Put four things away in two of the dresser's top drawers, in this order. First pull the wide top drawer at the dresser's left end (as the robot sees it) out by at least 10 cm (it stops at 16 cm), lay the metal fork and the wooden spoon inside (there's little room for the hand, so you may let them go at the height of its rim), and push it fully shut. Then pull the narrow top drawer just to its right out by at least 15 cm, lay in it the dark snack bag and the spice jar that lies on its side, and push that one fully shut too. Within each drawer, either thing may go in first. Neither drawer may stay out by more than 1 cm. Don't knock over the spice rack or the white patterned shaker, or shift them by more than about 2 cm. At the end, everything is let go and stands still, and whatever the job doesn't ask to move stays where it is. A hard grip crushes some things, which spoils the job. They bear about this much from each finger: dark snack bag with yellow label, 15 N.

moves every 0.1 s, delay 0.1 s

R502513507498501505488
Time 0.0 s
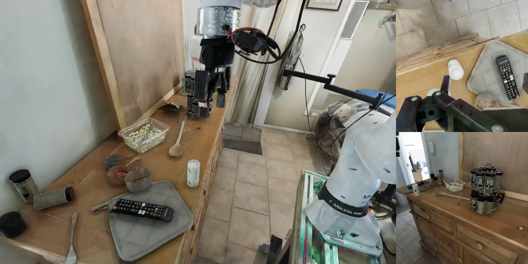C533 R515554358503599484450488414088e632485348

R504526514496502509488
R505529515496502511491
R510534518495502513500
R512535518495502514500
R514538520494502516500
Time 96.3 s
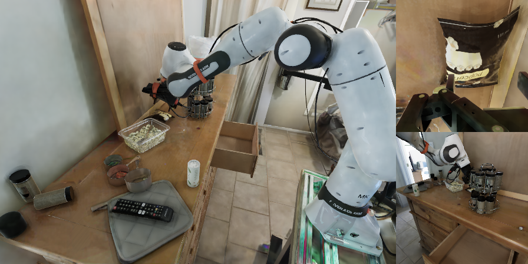C533 R462607474472590535409464522078e573515390

R513495485497502505500
R513495488498502503500
R513496491
R512496492
R511496493
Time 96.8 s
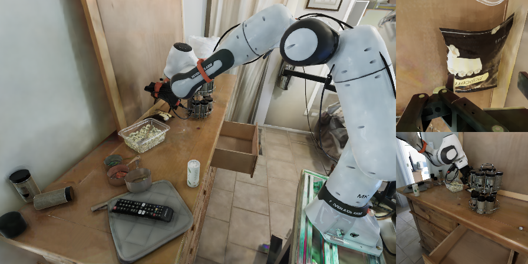C533 R462607472468589533412459523078e576512389

R511496494
R510497495
R507498496
R504499497
hold
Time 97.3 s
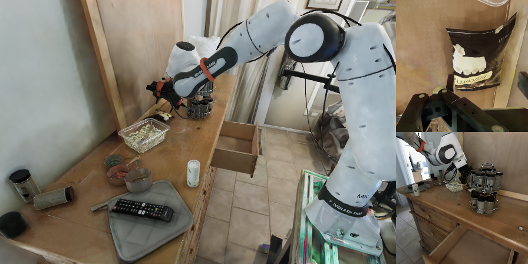C533 R465605470468589532412459525078e578510388

hold
R498502502
R498501502
R498501502
R498501502
R498501502
R498501502
R498501502
R498501502
R498501502
R498501502
R498501502
R498500502
R498500502
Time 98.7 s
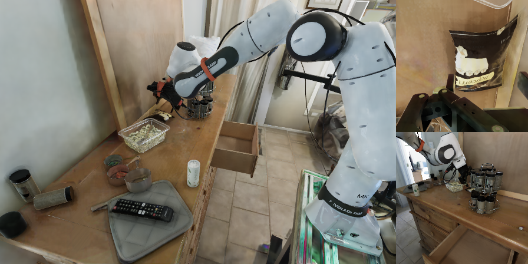C533 R465606470468589532412459525078e578510388

R499499502
hold
hold
hold
hold
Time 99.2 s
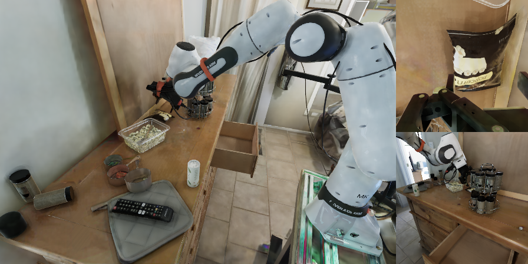C533 R465605470468589532412459525078e578510389

hold
R495510508500498499500
R490520515501497499500
R485529520501497499500
R483532520501497499500
R482529517501497500500
R483523514501497500500
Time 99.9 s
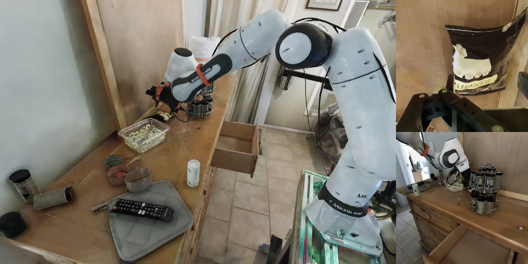C533 R462614476469589533412460524078e574517392

R485517511501497501500
R487512508501497501500
R490509506
R492506504
R494505503
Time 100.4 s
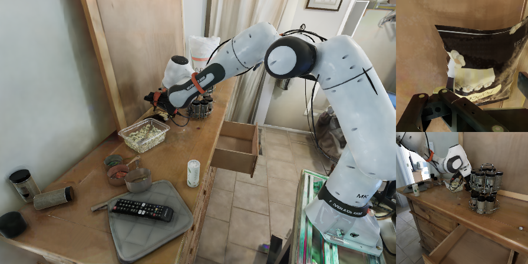C533 R459620479468589533412460524078e570523395

R494504502
R495504501
R496504501
R496503500
R496503500
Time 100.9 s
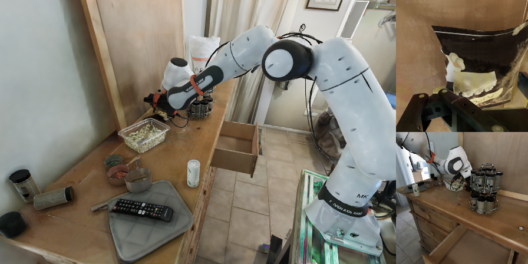C533 R458622479468589533412460524078e569525396

R496503500
R496503500
R497502500
R497501500
R497500500
